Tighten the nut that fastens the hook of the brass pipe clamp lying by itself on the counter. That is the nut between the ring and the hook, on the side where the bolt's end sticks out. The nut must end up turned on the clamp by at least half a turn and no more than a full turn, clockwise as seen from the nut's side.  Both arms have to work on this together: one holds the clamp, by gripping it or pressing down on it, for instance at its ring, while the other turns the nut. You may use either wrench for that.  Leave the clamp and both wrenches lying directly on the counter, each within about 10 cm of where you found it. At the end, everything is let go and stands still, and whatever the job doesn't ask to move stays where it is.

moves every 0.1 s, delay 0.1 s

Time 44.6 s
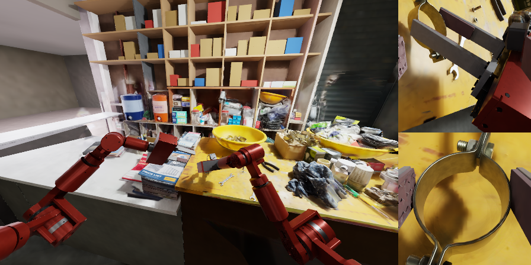C521 R508606395477562575596502528050e565603305 L487582381584543532552420469066e387588316 E500521

R499513503500502497490 L489495497
R500511501 L497499499
R500508501
R500507501
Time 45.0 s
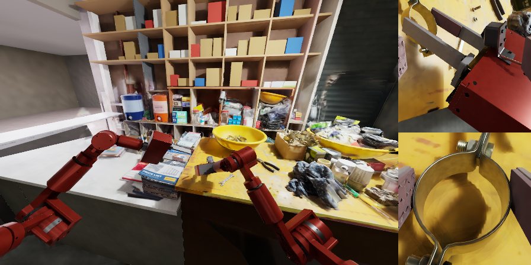C521 R507611396481562576597499526050e563603304 L483580380584543532552420470066e384588315 E500521

R500505500 Le505505499
R500504500 Le505505499
hold
hold
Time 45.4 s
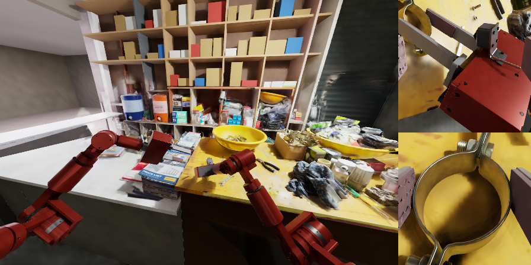C521 R507612396480562576597499526050e563604303 L483580380584543531552420470066e385589315 E500521

hold
hold
R500500500501500500521
R500500500501500500521
R500500500500500500516
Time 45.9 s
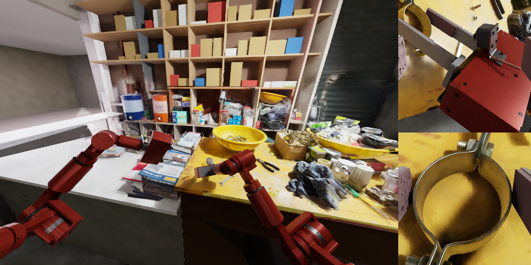C521 R507612396481562576597499526062e563605303 L483580380584543532552420470066e385589315 E500521

hold
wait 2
R501493499
R501486498
R502479494502500500500
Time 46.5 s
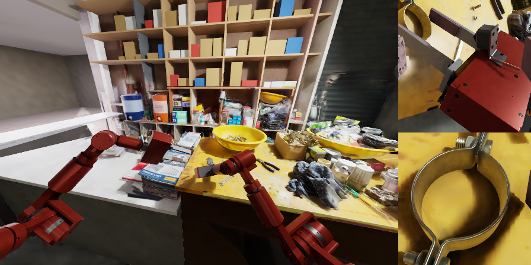C521 R508612396481562576597498526070e563605303 L483580380584543532552420470066e385589315 E500521

R503475490503500501500
R504474484505500502500
R505474479506499502500
R506480479506499502500
